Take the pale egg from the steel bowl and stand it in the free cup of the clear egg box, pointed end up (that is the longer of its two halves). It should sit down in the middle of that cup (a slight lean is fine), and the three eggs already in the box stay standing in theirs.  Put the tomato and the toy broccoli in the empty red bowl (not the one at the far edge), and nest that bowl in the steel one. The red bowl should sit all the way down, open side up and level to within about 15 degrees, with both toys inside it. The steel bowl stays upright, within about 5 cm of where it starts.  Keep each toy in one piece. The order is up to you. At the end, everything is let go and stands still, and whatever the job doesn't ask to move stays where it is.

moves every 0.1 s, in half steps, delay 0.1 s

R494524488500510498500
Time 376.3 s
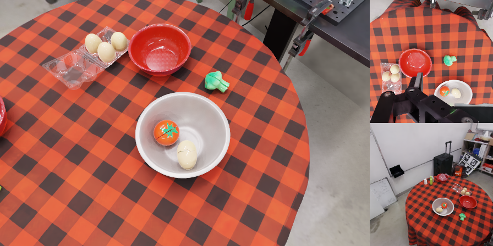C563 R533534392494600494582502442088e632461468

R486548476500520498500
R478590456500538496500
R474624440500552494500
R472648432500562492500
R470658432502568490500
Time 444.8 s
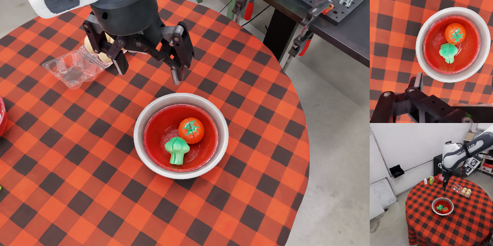C563 R486589315514599495594485469088e550468394

done
